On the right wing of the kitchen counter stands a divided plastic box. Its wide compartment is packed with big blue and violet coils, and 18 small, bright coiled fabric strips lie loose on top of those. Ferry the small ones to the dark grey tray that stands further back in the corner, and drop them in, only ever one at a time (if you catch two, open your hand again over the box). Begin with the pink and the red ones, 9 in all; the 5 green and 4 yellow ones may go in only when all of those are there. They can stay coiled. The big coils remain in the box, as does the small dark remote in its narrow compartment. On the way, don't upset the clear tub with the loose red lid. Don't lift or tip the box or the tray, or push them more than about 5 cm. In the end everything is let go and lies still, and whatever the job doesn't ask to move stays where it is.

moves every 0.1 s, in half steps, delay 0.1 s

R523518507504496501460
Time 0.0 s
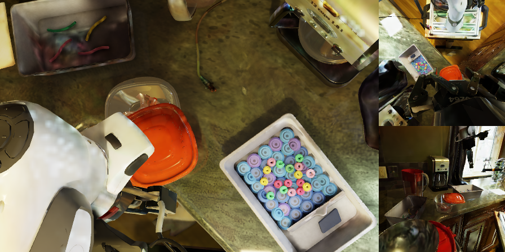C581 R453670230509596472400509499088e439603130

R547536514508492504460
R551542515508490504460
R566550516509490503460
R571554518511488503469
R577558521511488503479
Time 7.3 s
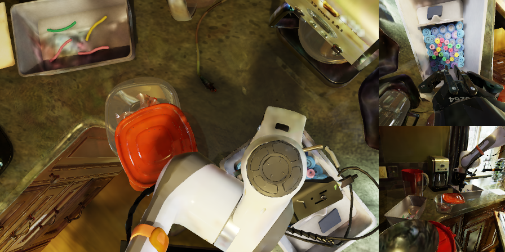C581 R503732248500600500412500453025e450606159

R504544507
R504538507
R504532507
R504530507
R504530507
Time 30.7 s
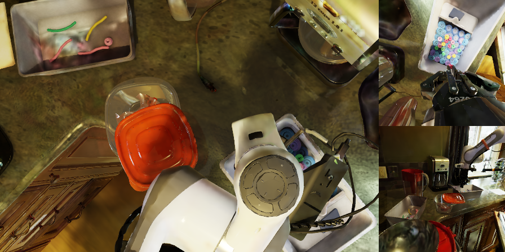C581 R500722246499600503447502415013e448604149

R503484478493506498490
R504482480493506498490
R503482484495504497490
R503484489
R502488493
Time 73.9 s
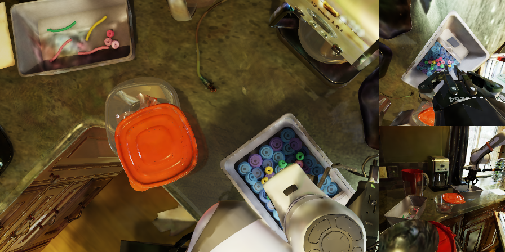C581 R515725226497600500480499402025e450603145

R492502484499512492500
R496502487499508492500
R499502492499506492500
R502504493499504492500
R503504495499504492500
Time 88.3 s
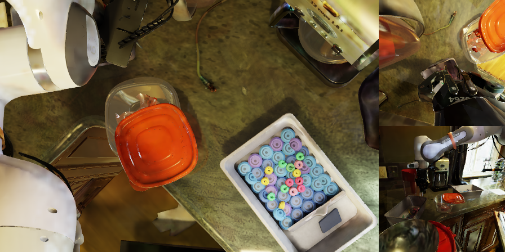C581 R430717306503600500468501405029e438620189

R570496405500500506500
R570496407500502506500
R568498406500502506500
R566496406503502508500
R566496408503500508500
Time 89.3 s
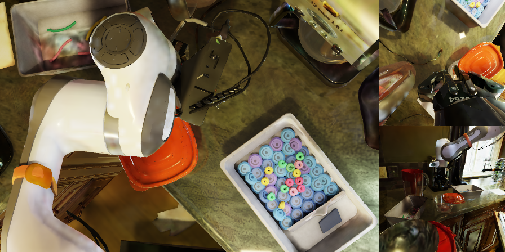C581 R461716283503600499463500407029e444610171

R564498413503502508500
R562498414504500505500
R560498415504500505500
R559498417504500505500
R559498417504502505500
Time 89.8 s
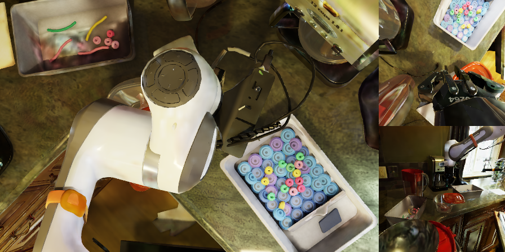C581 R477716271502600499461500408029e446607164

R559500419504502505500
R559500419504502505500
R559500419
R559500419
R560500421504500505500
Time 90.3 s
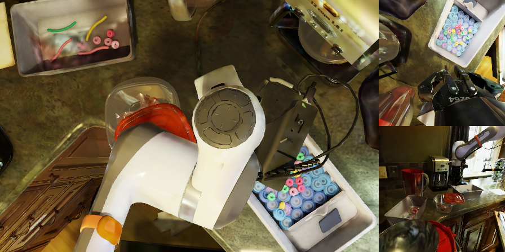C581 R490716261502600499458499409029e447605158

R560500421503502503500
R559502423
R559502423
R559502425503500503500
R559510425
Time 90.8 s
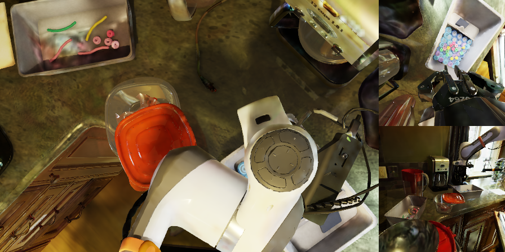C581 R506716248501600499456499410029e449604153

R553518432503500501500
R543522439
R531522448
R516518461
R509522470
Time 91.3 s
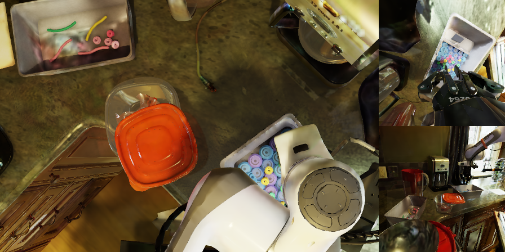C581 R518718238501600499454499411029e451604152

R504526475
R503530478
R502530480
R502528480
R502526480
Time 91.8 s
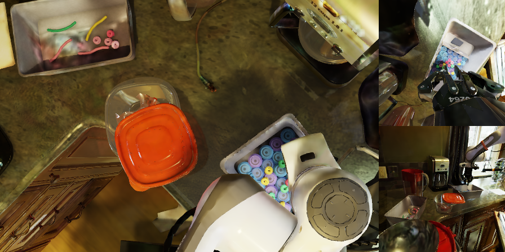C581 R520721236501600499454500411029e451605152

R502526480
R501524483
R497520484
R494516487
R492512488
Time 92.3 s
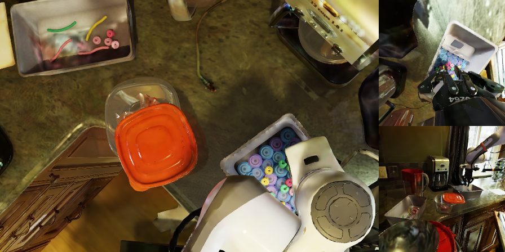C581 R522724235502600499454499411029e452605153

R490510489
R490510489
R490510489
R491508491
R490502495
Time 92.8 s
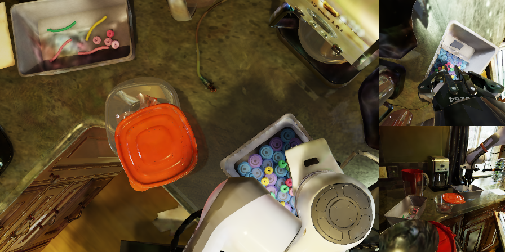C581 R522725234501600499455499411029e452605153

R491498499
R492494501
R494494502
R496494501
R499496498
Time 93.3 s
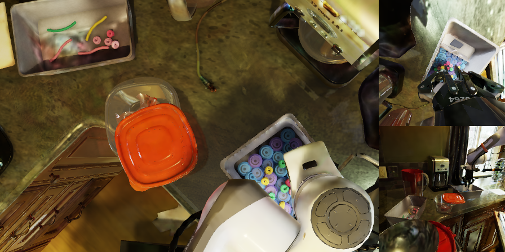C581 R521726234500600500456500410029e452605153

hold
hold
hold
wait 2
R501530502
R501552502
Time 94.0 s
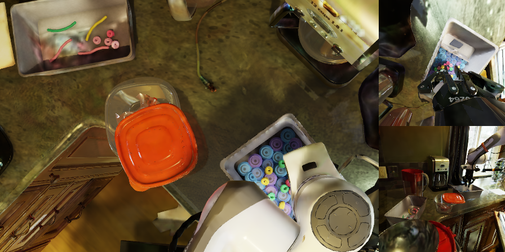C581 R521725233500600500455500411029e452605153

R501568504
R504564505
R506558504
R508550506
R507542508
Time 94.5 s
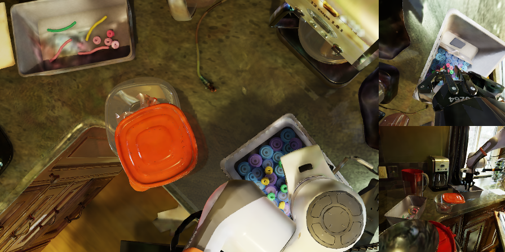C581 R520734232500600500455500411029e454606156

R507538508
R507532508
R506530506
R506530506
R506528506
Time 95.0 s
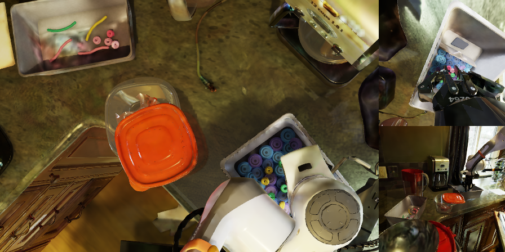C581 R520739232500600500455500411029e455607159

R506526506
R506522506
R504518507
R504514507
R504512507
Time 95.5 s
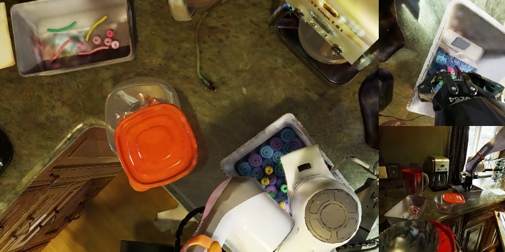C581 R520742232500600500455500411029e456607161

R506510506
R506510506
R504510507
R504508505
R504504505
R504500505
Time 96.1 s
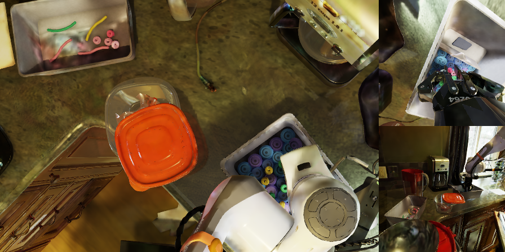C581 R521743233500600500455500411029e456608162

R504496505
R504496505
R501496502
hold
hold
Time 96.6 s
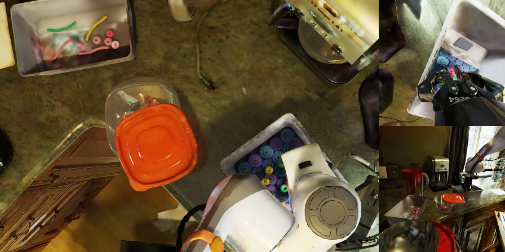C581 R521743233501600500455500410029e456608163

hold
R497508499
R499514498
R500514500
R500510500
R500510500500502500470
R500508500500502500470
R500510500500502500473
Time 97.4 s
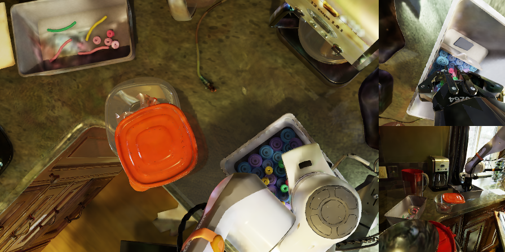C581 R521744234500600500455500411022e456608163

R499510496500500500483
R499510496500500500487
R499510496500500500487
R499510496500500500487
R499510496
R499510496
R499510496
R499510496
R499468496
R497428497
R480394504
R463362510
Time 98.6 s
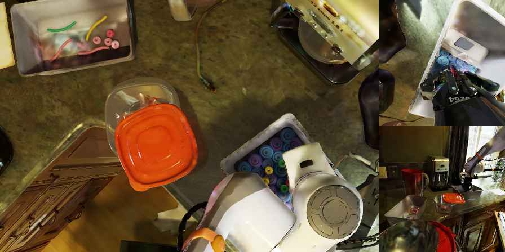C581 R521742234500600500455500411013e456608162

R434356518
R411364523
R428402511
R457438497
R484466484495506497490
